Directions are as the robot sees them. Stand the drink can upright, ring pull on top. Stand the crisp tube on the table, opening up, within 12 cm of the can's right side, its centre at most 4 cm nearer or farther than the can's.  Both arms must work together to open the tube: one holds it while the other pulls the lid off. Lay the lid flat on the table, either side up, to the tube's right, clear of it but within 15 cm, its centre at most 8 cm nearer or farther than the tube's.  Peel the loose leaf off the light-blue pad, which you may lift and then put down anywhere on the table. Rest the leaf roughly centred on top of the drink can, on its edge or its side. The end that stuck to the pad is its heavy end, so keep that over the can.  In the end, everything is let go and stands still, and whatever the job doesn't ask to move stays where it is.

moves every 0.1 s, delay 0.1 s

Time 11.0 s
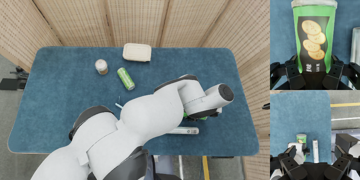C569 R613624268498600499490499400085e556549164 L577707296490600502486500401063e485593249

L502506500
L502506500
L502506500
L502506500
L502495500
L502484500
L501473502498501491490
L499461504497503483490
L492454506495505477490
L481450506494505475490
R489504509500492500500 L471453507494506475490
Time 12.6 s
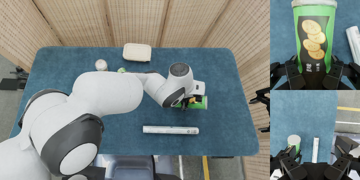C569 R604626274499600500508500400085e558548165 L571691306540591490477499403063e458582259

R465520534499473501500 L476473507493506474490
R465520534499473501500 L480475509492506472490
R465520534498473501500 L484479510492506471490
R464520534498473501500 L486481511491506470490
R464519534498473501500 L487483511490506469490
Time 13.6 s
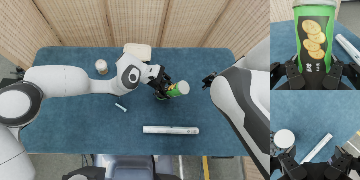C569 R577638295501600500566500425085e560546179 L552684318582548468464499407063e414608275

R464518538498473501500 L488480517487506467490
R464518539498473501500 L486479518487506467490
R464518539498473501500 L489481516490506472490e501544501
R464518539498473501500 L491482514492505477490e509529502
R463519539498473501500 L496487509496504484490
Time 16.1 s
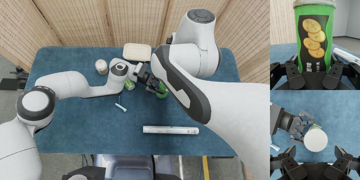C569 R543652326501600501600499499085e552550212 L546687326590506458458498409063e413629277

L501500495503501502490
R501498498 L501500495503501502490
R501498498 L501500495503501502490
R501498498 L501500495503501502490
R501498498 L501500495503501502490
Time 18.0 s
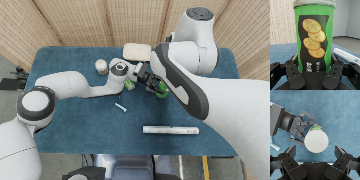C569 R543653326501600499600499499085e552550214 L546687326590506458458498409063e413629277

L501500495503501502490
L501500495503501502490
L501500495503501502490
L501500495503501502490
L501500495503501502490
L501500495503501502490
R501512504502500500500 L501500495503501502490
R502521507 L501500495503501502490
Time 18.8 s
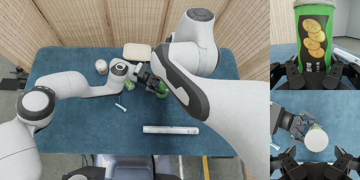C569 R543653326500600500600500499085e552550213 L546687326590506458458498409063e413629277

R503526508502500500500 L501500495503501502490
R503528507 L501500495503501502490
R503527508 L501500495503501502490
R502525508 L501500495503501502490
R502520508 L501500495503501502490
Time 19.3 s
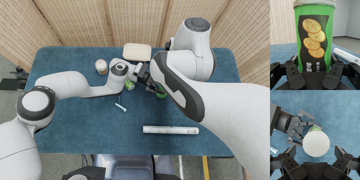C569 R543659326500600502600500499085e552551215 L546687326590506458458498409063e413629277

R502517508 L501500495503501502490
R502515508 L501500495503501502490
R502513508 L501500495503501502490
R502513508 L501500495503501502490
R501513508 L501500495503501502490
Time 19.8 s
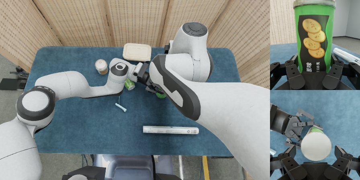C569 R543663326500600502600500499085e551551216 L546687326590506458458498409063e413629277

R502512506 L501500495503501502490
R502510503498499500500 L501500495503501502490
R502509504 L501500495503501502490
R502507505 L501500495503501502490
R502507505 L501500495503501502490
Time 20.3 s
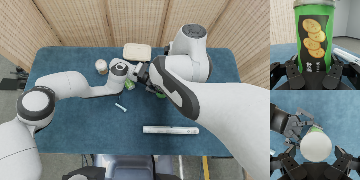C569 R543664326500600501600500499085e551552217 L546687326590506458458498409063e413629277

R501507505 L501500495503501502490
R501507505 L501500495503501502490
R501507505 L501500495503501502490
R501506505 L501500495503501502490
R501504506 L501500495503501502490
R500501506 L501500495503501502490
R499499505 L501500495503501502490
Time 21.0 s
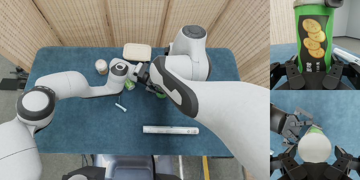C569 R544666326500600500600500500085e551552218 L546687326590506458458498409063e413629277

R498498502 L501500495503501502490
R498498500 L501500495503501502490
R499499498 L501500495503501502490
L501500495503501502490
L501500495503501502490
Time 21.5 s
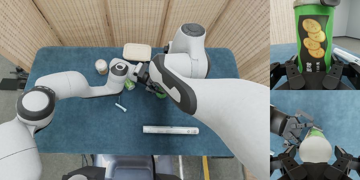C569 R544666327500600500600500500085e551553219 L546687326590506458458498409063e413629277

L501500495503501502490
L501500495503501502490
L501500495503501502490
L501500495503501502490
L501500495503501502490
L501500495503501502490
L501500495503501502490
L501500495503501502490
L501500495503501502490
R500499499500501500460 L501500495503501502490
R500499499500501500460 L501500495503501502490
R500499499500501500460 L501500495503501502490
R500499499500501500460 L501500495503501502490
R500499499500501500460 L501500495503501502490
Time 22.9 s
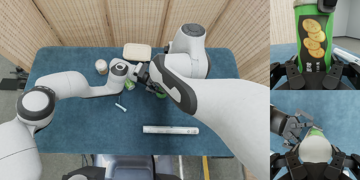C569 R544666327500600500600500500067e551553219 L546687326591506458458498409063e413629277

R500499500500501500460 L501500495503501502490
R500499500500501500460 L501500495503501502490
L501500495503501502490
L501500495503501502490
L501500495503501502490
L501500495503501502490
R500496500 L501500495503501502490
R500492500 L501500495503501502490
R500486500 L501500495503501502490
R500481500 L501500495503501502490
R500474500 L501500496503501503490
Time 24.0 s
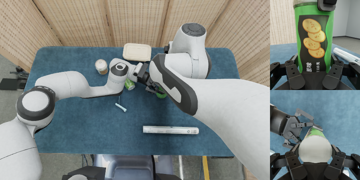C569 R544665327500600500600500499067e551552219 L546688326590506458458499409063e413628277

R500469501 L501500496502501503490
R500466502 L501500496502501503490
R501466503 L501500496502501503490e508479501
R514478506501503499490 L500500498502501503490e510479502
R528490509501508499490 L500500500503501503490
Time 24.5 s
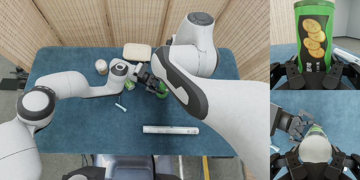C569 R543654326499600500600501498067e552551214 L546687326591505458458498409063e413628277

R540501510500511499490 L500500500504502503522
R547507511499513499490 L499500500504502502522
R546510513499513499490 L499500500503502502522
R542514514499514499490 L499499500503501501515
R535520516499514499490 L488489505503501500500
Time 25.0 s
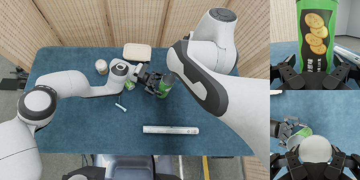C569 R558653327499600500598501482067e555550214 L546690326590508458458497409084e415627278

R530524519500514499490 L476482511503502500500
R524531521500514499490 L466480515503503502500
R520535522501514499490 L459480515503503504500
R516541521501513499490 L459482512504505507500
R513546520501513499490 L462485507505506511500
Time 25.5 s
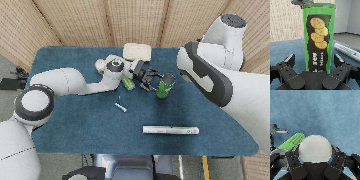C569 R568661328499600499593501462067e556552219 L538688332590511459459500409085e413623277

R510549519500514499490 L467490502507508516500e503457495
R509550517500514498490 L471494499509510520500
R509551515500514498490 L474496496510511523500
R509550515501513498490 L477498495512512525500
R509550513501513499490 L478499495513512526491
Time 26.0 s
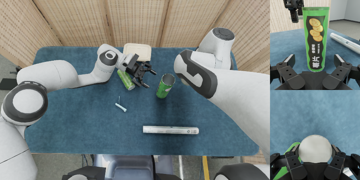C569 R571677331499600499583500445067e556557228 L527687336584531456453501412085e414612276

R510550512501514499490 L478500495513512526491
R510550510501514498490 L476501495513512526492
R510551510501514498490 L475502495514511526500
R509551509501513498490 L474502495514511525500
R509551509501513498490 L473502495515510525500
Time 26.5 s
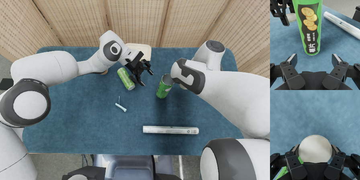C569 R573693332499600499571500429067e555563237 L521689338566561455442502418076e421599274

R508549509501509498490 L473503495515509525500
R506546510501504498490 L473503496516509524500
R505537511 L473503496517509524500
R503529512 L472503496518508523500
R502521513 L472502496519508523500
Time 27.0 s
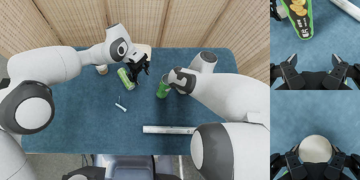C569 R574708331499600498563499422067e555570244 L513691339542583464433502426076e428589270

R501517513 L471502496519508523500
R501512513 L471501495519508522500
R501510512 L471501495519508522500
R501509512502498499519 L471501495520508521500
R501509512502498499519 L471501496520508520500
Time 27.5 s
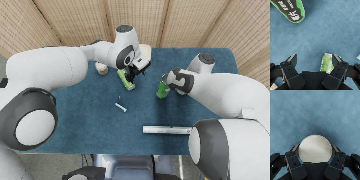C569 R574711331500600498563499422067e555572246 L506693342517597484425502434076e434579264

R502509511502498499519 L471500495521507519500
R502509511502498499512 L471499495521507519500
R502500509 L472498494520507517500
R501491507 L475497494517506515500
R501483504 L478497493515505513500
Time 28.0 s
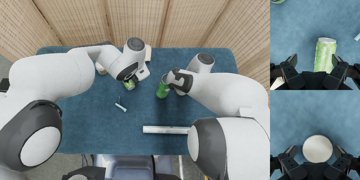C569 R575712333500600500563500422085e555573247 L499695344495599509418501443076e440572257

R501483501 L483496493510503509500
R501481497 L485496493509502507500
R501480494 L486496494508502506500
R501478493 L486497495508502506500
R501478492 L487497494507502506500
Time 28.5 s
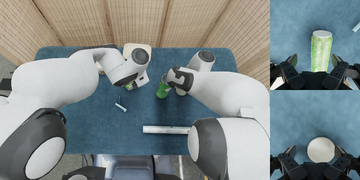C569 R575709336500600502563501422085e555573247 L495695344487597522415501447076e443569254

R502478492 L488497494507502505500
R502478491 L489496494507502505500
R503480490 L489496494507502505500e508490487
R503483490 L490496493505501504500
R503486490 L492495492504500503500
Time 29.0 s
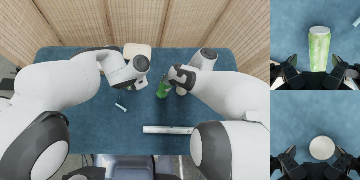C569 R574705337499600502563502422085e555571245 L493695345483594530414500449076e445568252

R503488489497499499500 L493495492503500502500
R503490489497499499500 L493495493
R503490490 L493495493
R503489491 L493496493
R503490492 L496497495
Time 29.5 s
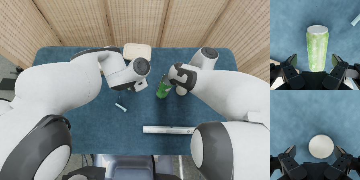C569 R574704336499600501563501422085e555570244 L492695344482593532414500450076e446567251

R502492493 L498498497
R500496494
R499500495
R498502496 L502502501
R498503499 L501502502
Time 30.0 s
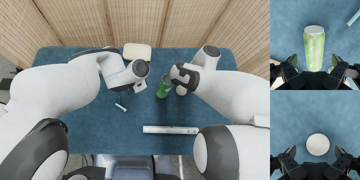C569 R575701334499600499564500423085e555568242 L491694343481593533414500450076e446565249

R499502501 L501502502
R500501503 L501502502
R501501503 L501502502
R501501503 L501502502
R501501503 L501502502
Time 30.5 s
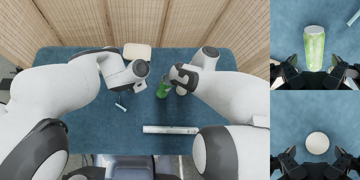C569 R575702333500600499564499423085e555568242 L491694343481593533414500450076e446566249

R501501502 L501502502
R501501502 L501502502
L501502502
L501502502
L501502502
L501502502
L501502502
L501502502
L501501501
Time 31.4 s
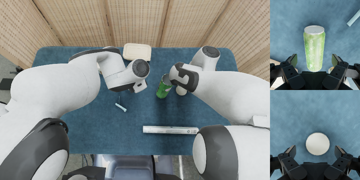C569 R575701334500600500564500423085e555568242 L491694343481593533414500450076e446566249

hold
hold
hold
hold
R498497488499504501460 L498511506
R496492474498508503460 L497523511501500499500
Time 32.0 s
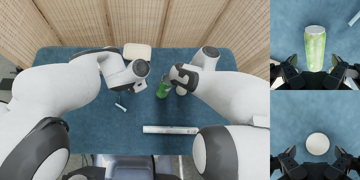C569 R575702334500600499563500423084e555568242 L491694343481593533414500450076e446567250

R494488461497512504460 L495533515
R492481451497514506475 L494541516
R489475446497515507490 L495536513
R487472444498515508500 L498528511
R483472445498515509500 L500517509
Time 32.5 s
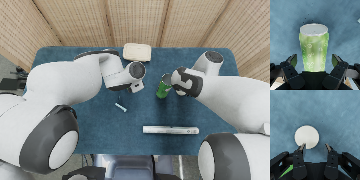C569 R575700323498600496552498414042e556564237 L488706347482593533413501450076e447573256

R480474446498516510500 L501509507
R475477449497516510500 L501502505
R471480453498516510500 L501499503
R464484458498515510500 L501498502
R458486462498515510500 L501498502
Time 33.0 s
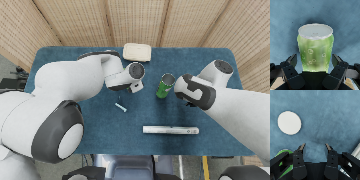C569 R570695308489599495535499406042e557556225 L488710349482593533413501450076e447576259

R452488465499515510500 L500499499500499501500
R449490468499515509500 L499500497
R448491470500515509500 L498500497499500501460
R449491472501515509500 L497500497499500501460
R450491472501515509500 L497500497499500501460
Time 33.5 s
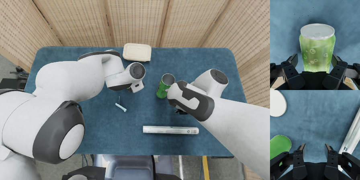C569 R555694299480598495517498401042e555552218 L488710349482593533414501450066e448576259

R452491472501516509500 L497500497499500501460
R453491472501516508500 L497500497499500501460
R453490472502516508500 L497500497499500501460
R453490471502515508500 L497489497499500501460
R454490471502515508500 L498478497
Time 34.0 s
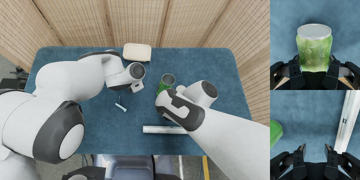C569 R538694291471596500498499400042e552550212 L488710349482593533414501450053e448576259

R455491473502515508500 L500467495492498497490
R456491475502515508500 L502456493485496492490
R457492481502515507500 L505451492480495488490
R458493486502515507500 L505451492479495486490
R458495494503515507500 L508460489479495485490
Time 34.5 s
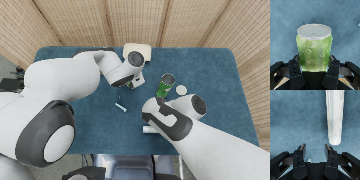C569 R522694285463593507479499402042e549549208 L490703347487597518416499446053e443574258

R459497501503515507500 L513469485478495484490
R460500509503514507500 L519476482478495483490
R460504517503513506500 L524480482478495482490
R459509524504513506500 L527483484478494480490
R459513527504512506500 L528484486477494479490
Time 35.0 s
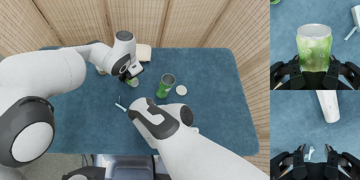C569 R507692286458589518459499409042e545549208 L493693341504600492421498439053e435573259

R458515528504512505500 L528485487477494478490
R458516529503512505500 L528484488478494477490
R470513522502508503500 L529484489478494476490
R481509514502504501500 L529483488479494475490
R491505507 L530483488479495475490
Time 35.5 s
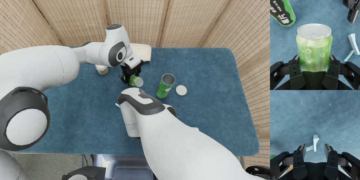C569 R493695295456586527445499416042e538554218 L501691335526591467427497432053e429580264

R496501503 L530482488479494474490
R496499501 L530483488479494473490
R496498501 L530483488480494473490
R496498501 L529482488481494472490e480531514
R497499500 L529481489481493472490e480532512
